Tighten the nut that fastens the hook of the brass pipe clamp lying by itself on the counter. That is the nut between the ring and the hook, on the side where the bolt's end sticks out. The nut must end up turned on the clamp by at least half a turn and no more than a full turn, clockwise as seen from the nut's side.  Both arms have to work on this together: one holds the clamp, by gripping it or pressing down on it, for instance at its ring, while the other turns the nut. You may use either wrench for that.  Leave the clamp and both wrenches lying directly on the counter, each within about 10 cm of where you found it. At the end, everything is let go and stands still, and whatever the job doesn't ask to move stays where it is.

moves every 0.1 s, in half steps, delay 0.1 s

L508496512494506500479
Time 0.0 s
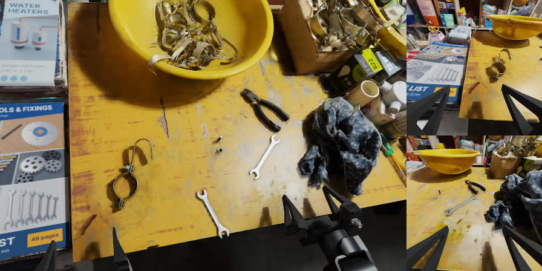C566 R582643272480537591597498523099e618640157 L471643249481536591598496522099e486641130

L518490523489512501479
L529480543487518503489
L535476555485524503500
L535488558483526501500
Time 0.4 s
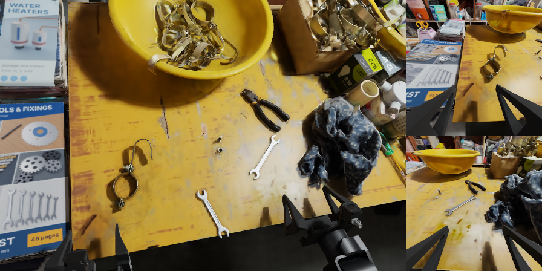C566 R582643272480537591597498523099e618640157 L475642254489545588599498513077e483640135

L529500553482524503500
L517508533486514501500
L515512528489512501500
L518518525487514500500
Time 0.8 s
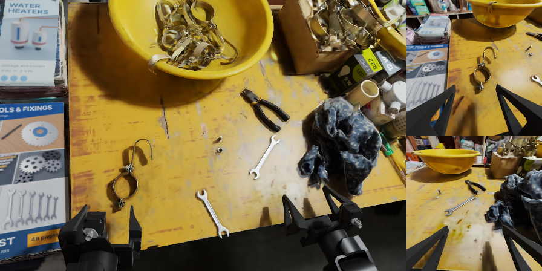C566 R582643272480537591597498523099e618640157 L481641262500554584600500500077e478639147

L515514528489512501500
L508508525490510502500
L507510516492508501500
L504510514494506500500
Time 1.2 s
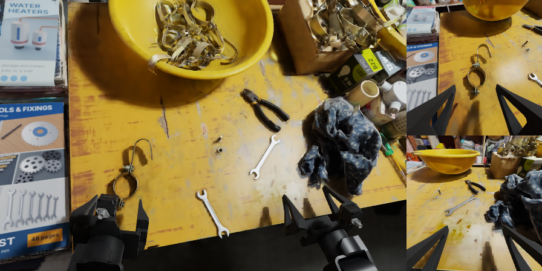C566 R582643272480537591597498523099e618640157 L484643266506560580600500492077e475638152

L504510511494506500500
L505512512493506499500
L504510517493506499500
L503510515493506502500
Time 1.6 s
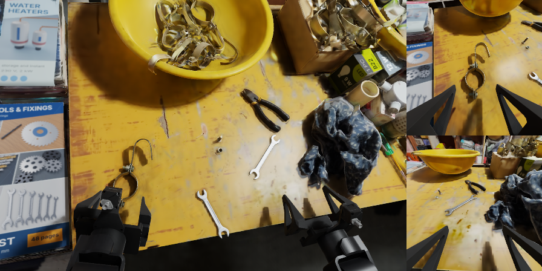C566 R582643272480537591597498523099e618640157 L485645268510562578599499488077e474637155

L501506511496504502500
L499504504
hold
hold
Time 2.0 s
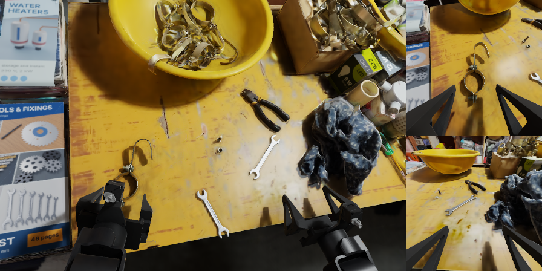C566 R582643272480537591597498523099e618640157 L486645269510564576599500486077e474636157

hold
hold
hold
hold
hold
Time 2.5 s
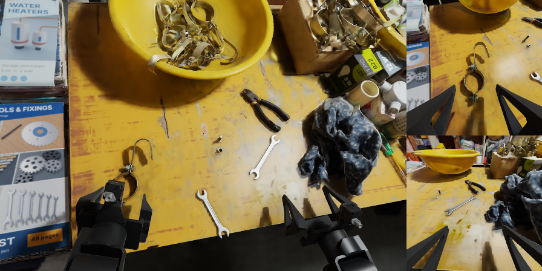C566 R582643272480537591597498523099e618640157 L485646269511564576599500486077e473636157

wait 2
L502506507500500500493
L503512515500500500493
L503520518
L504522517
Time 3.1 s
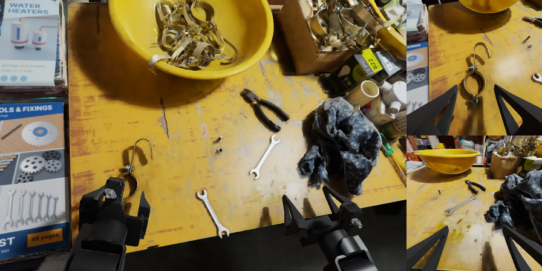C566 R582643272480537591597498523099e618640157 L485647271511564576599500486070e473636159

L505522512
L504518511500502500500
L505514509
L505514509
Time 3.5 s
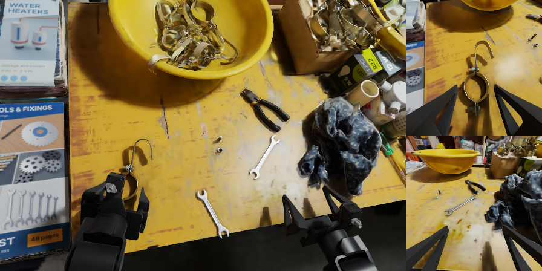C566 R582643272480537591597498523099e618640157 L485650273512564576599500485070e472635160

L506514508
L505510507
L506508505
L506506505
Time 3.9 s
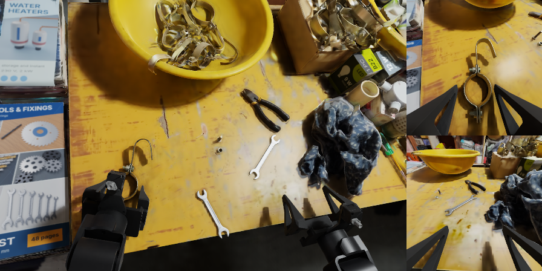C566 R582643272480537591597498523099e618640157 L485653275512564576599500485070e472635161

L505502504500502500460
L506500502500502500460
L506498502500500500460
L506498502500500500460
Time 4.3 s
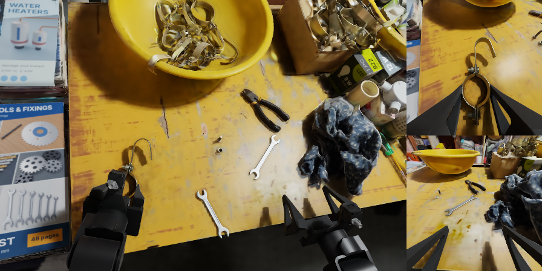C566 R582643272480537591597498523099e618640157 L485653275512564576599500484050e472635161

L506498502500500500460
L504500501500500500460
L504498501
L504500501
L504498501
hold
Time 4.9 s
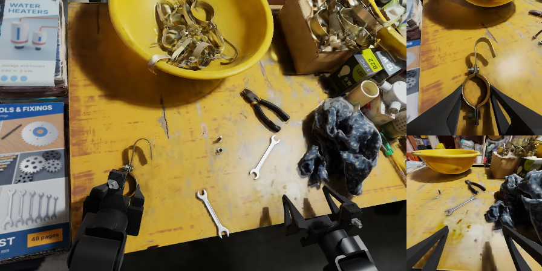C566 R582643272480537591597498523099e618640157 L485653275512565575599500484050e472635162

hold
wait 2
L502480501509504502490
L504462501516508506490
R496488499501492496460 L508438496525512508490
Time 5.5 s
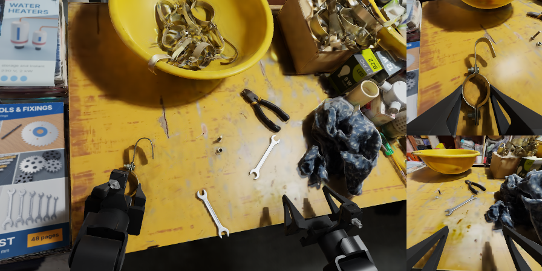C566 R582643272480537591597498523099e618640157 L486652276513563577599500483050e472635162

R490474499501484490460 L515420492531516510490
R496474502502488491460 L502448488521508510490
R491454505506482490470 L508456484521508510490
R474446499504470485486 L528448482526514509490
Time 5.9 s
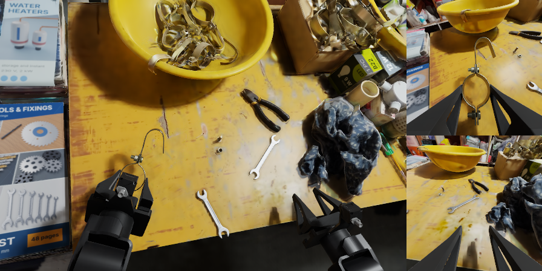C566 R580642272474541588595494531043e622639160 L490640277517549585597509476050e471635160

R473432504508466481500 L542438478532518511490
R472430505508466481500 L545438478532516511490
R465436502507466480500 L553448474529516512490
R465440502507466480500 L560452475531518510490
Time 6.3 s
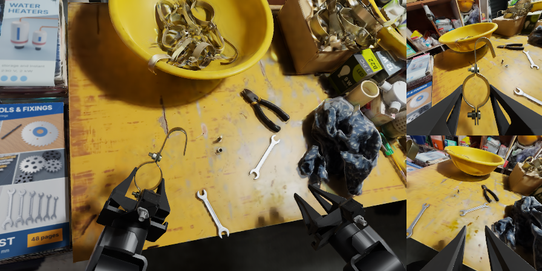C566 R574632271459544580584483552034e631636169 L499629275523532592593521469050e470635158

R462442502507466482500 L564458473531518510490
R462446502508468481500 L564464473531516510490
R477466502505480488500 L545480478517512504490
R473466501505480488500 L534488481513508503490
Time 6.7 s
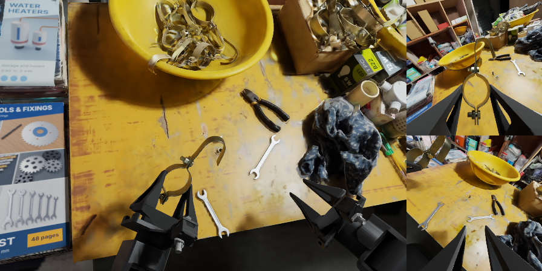C566 R566623271448548571568473568034e636631181 L510621272532514594587534465050e471636156

R463468498503472481500 L534482484517508504490
R453456503505466481500 L530490483518510525490
R458456509505468481500 L514496486520508545490
R457474508502468478500 L503494490527508564490
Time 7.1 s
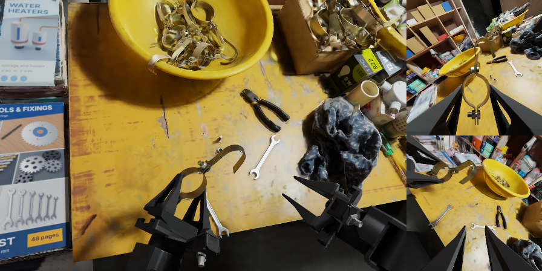C566 R557616270439552560549465580034e638626194 L516620270535508593580550465050e470635157

R454480508502468478500 L491488495534508584490
R454482511501468480500 L497482495535510586490
R454488511501470480500 L501482493536512585490
R454496514502470478500 L504486493536512585490
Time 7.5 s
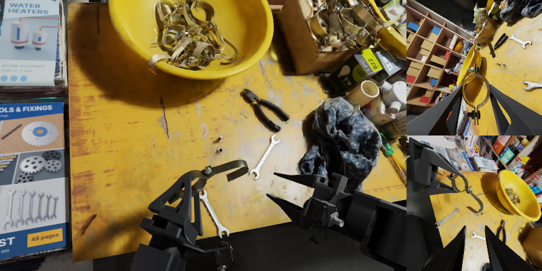C566 R547611269434560545523459588034e635617209 L516621270534509594534592479050e458629161

R447502510500468479500 L501490493533512588490
R444510513500470479500 L502488491533512585490
R441514511499470483500 L501486493533510579490
R458514507498482490500 L502490491520508548490
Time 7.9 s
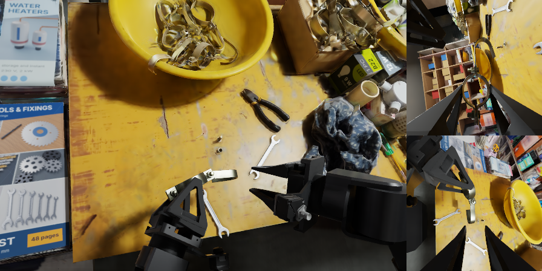C566 R538611271435569532496455589034e631608222 L515620270535508593470595503050e448620168

R470516508496486492500 L502492491511506530490
R471518504498482490500 L498492493512504529490
R468516507499484492500 L497488495512504526490
R472512505501488493500 L494488495509502521490
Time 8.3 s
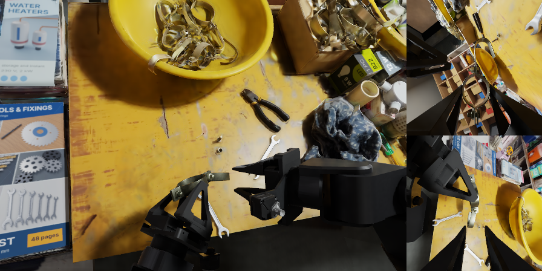C566 R532615271436574523481457588034e626604228 L516621270536509593447584512050e444614172

R482512503500492494500 L497490495507502514490
R483508504500492494500 L498490493505502504490
R483508504501492496500 L497490495
R482508503501492496500 L494492495
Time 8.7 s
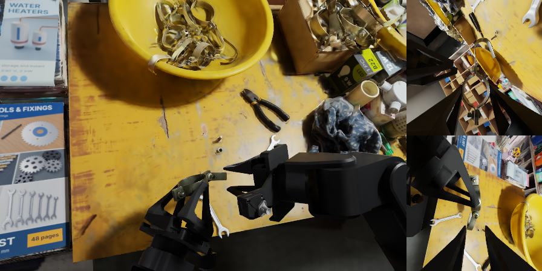C566 R530617272438576519474457587034e622602231 L516620270536508593441579515050e443613173

R482512500498492496500 L494492495
R483508501498492496500 L494492495
R487504503 L495494496
R490500502 L497496497
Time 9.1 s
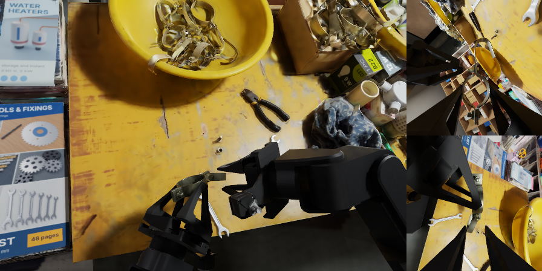C566 R528619272439578516469458585034e620601232 L516620270536508593441579516050e442612173

R492500501
R493498499
R491498498
R491498498
R493498499
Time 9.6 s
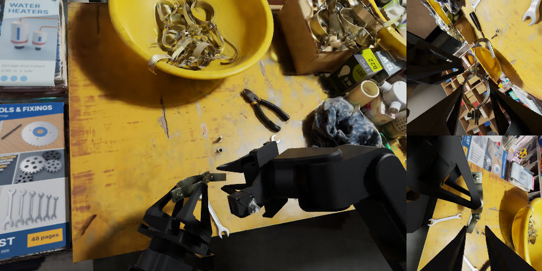C566 R528619272440578515468459585034e620600233 L516619269536508593441579516050e442612173

hold
hold
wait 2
R496508502
R493514502497500500500
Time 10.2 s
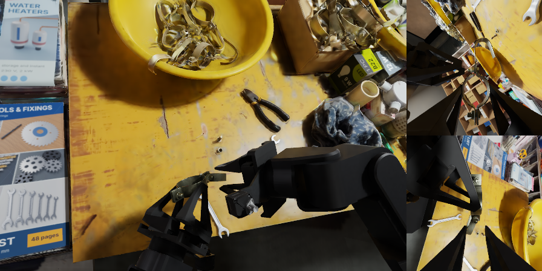C566 R527619273440578516468458585034e619600233 L516619269536508593441579516050e442612173

R492514501
R493516499
R493516499
R494514498
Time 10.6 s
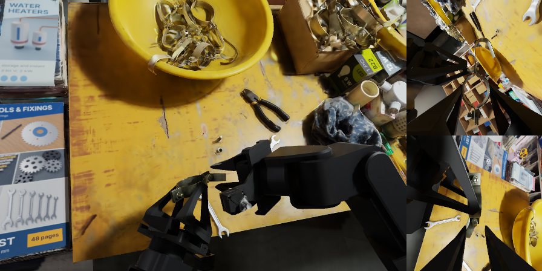C566 R525621274439578515468459585034e618601233 L516619269536508593441579516050e442612173

R494512498
R496514499
R497512497
R500510494
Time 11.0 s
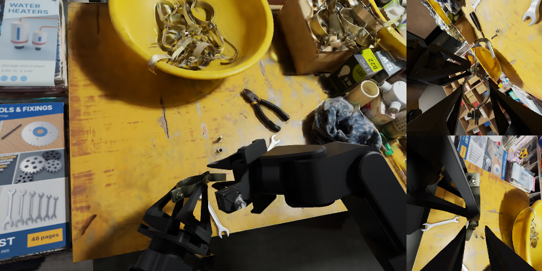C566 R524622274439578516468458585034e617601233 L516619269536508593441579516050e442612173

R500508494
R501508496
R501506496
R501508496
R501508496
R501506496
hold
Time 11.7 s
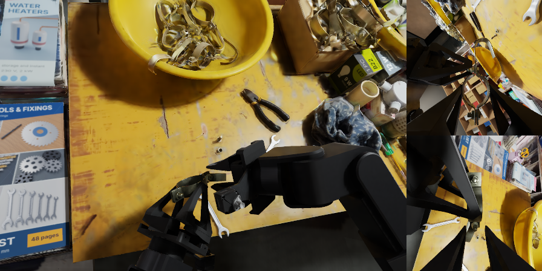C566 R524623274439578515468459586034e616601233 L516619269536508593441579516050e442612173

hold
hold
R500500500498498499466
R500500500498498499466
